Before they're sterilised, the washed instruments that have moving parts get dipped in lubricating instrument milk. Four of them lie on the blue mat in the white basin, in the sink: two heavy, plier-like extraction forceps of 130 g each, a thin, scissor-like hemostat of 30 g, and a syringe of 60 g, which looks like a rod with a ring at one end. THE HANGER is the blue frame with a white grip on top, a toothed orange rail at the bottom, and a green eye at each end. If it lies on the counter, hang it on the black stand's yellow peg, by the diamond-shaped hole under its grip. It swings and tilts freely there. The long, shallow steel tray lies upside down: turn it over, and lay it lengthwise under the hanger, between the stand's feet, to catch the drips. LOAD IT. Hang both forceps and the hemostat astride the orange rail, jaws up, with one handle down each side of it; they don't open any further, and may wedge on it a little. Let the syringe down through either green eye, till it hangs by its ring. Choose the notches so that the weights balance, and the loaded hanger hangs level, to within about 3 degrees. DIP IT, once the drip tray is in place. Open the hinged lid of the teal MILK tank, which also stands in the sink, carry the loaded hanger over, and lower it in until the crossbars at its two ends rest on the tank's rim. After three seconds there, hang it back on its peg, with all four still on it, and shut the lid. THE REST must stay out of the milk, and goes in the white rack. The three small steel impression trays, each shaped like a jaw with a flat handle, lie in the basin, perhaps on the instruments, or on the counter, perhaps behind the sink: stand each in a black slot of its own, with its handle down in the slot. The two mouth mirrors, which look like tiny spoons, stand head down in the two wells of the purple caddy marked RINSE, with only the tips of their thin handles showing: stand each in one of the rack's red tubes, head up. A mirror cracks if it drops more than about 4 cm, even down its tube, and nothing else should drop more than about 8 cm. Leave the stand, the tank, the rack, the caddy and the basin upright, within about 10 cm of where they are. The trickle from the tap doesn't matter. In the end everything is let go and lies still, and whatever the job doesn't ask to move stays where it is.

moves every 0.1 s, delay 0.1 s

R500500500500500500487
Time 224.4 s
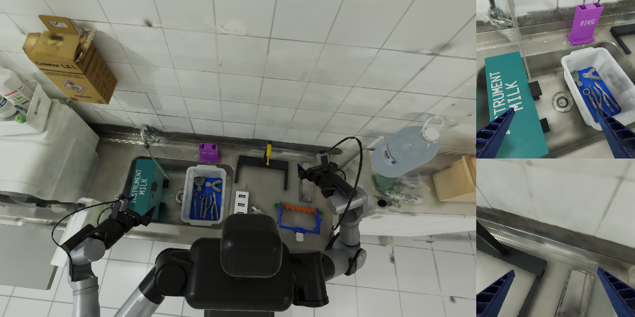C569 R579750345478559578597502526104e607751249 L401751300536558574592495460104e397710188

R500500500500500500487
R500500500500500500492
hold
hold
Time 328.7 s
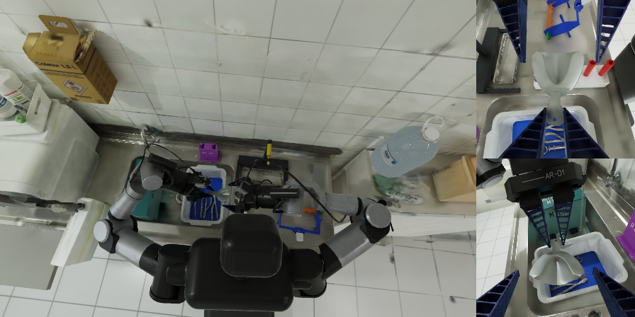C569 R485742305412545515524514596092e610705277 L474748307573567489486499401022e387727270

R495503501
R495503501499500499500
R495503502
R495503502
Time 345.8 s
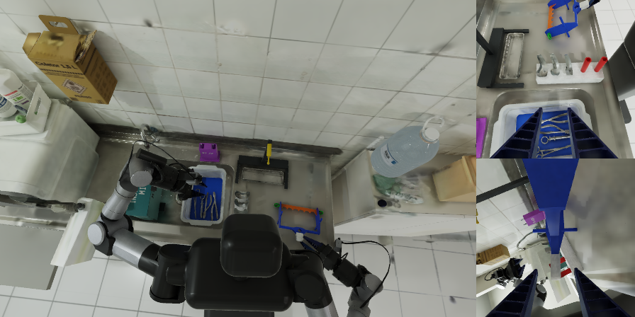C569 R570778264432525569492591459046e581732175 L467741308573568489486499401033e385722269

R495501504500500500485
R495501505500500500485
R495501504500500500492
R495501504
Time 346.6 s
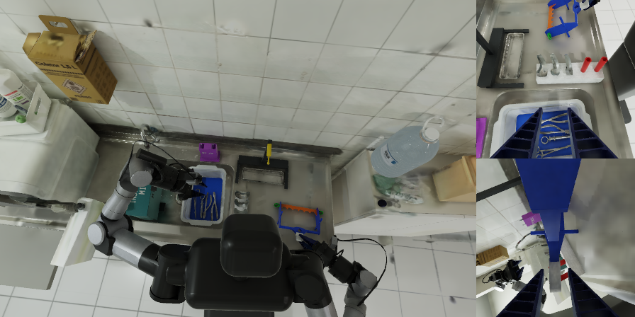C569 R567779266432526569493591459031e581733176 L467741308573568489486499401033e385722269

R499500501500500500469
R499500501500500501483
R499500500500500501489
R500500500500500500489
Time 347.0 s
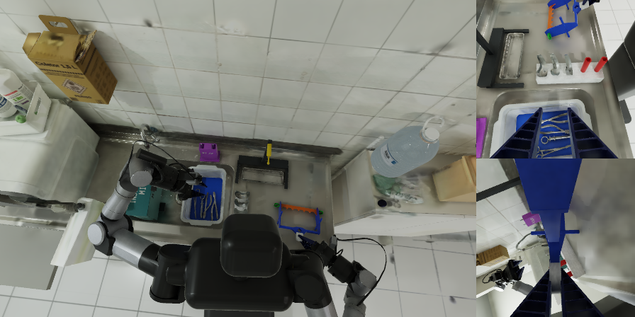C569 R567779267432525569492591459012e581732175 L467741308573568489486499401033e385722269

R500500500500500500489
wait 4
R500480500
R500460500
R500451500
R500452499
R499471499
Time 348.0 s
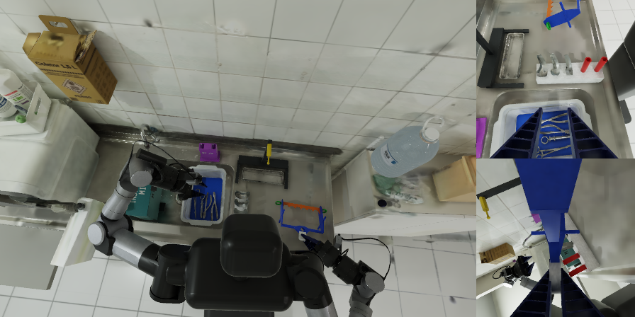C569 R567761267432525569491591459012e580726173 L467741308573568489486499401033e385722269

R499492500
hold
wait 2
R499498502500499501490e503501501
R497497506500499504490e506505504
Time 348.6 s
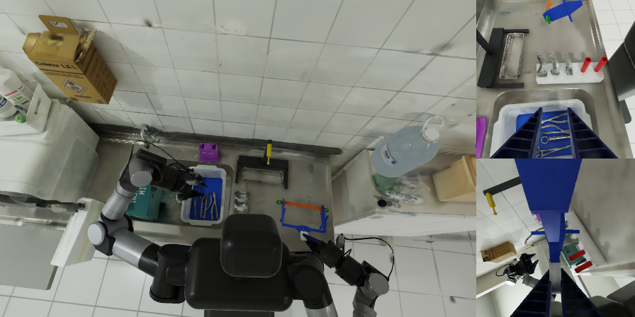C569 R567759266432526569492591458012e581724172 L467741308573568489486499401033e385722269

R495496511499498507490e511512508
R493495516498496510490e516519513
R490493521498494513490e521524519
R487491524497492515490e524526524
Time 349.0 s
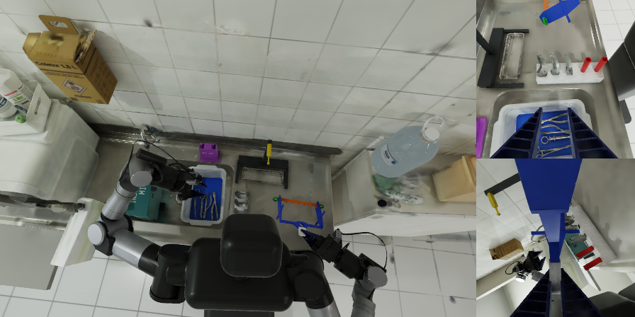C569 R564757273426518564482587455012e587730178 L467741308573568489486499401033e385722269

R484488526496491516490e526527530
R483485528494489516490e527527535
R482483530493487515490e528526542
R480481530492486514490e528524548
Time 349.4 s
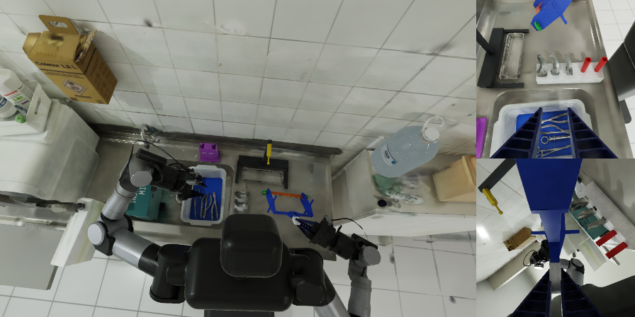C569 R557751284414505551470576443012e597740192 L467741308573568489486499401033e385722269

R479479529490485512490e526520551
R479477528488484510490e525514555
R479475527488484507490e523508558
R479474526488484504490e520503558
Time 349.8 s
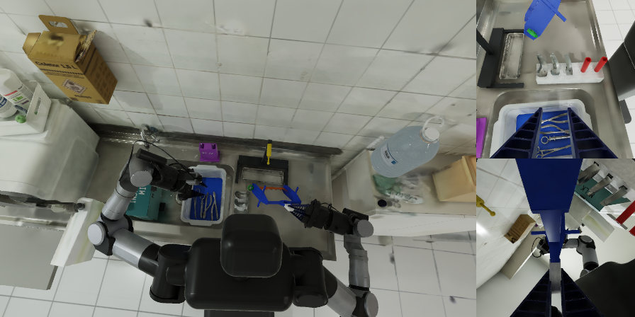C569 R548743295405499530475559423012e607746213 L467741308573568489486499401033e385722269

R480473524487485502490e517497557
R482473521487487500490e514491553
R484474519488489498490e511487549
R485475517489490496490e509484544
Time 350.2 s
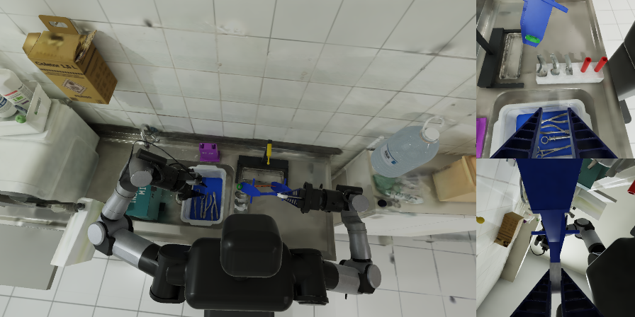C569 R540732304401503511491542410012e613744234 L467741308573568489486499401033e385722269

R487476515490492496490e507482540
R489478512491494496490e505482532
R491481510493496495490e503484526
R494484509495497496490e502486521
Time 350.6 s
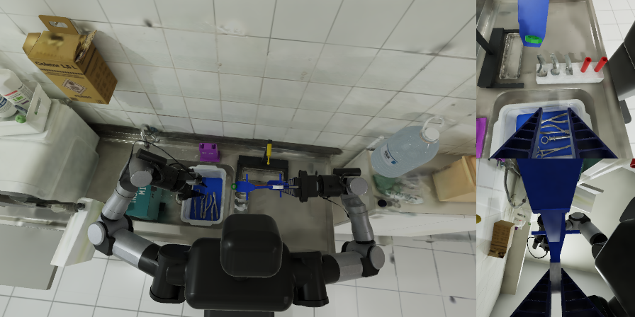C569 R535723309401510501502529404012e616737248 L467741308573568489486499401033e385722269

R496488507496498497490e501489515
R498493504497499498490e501493508
R499497501e501497502
hold
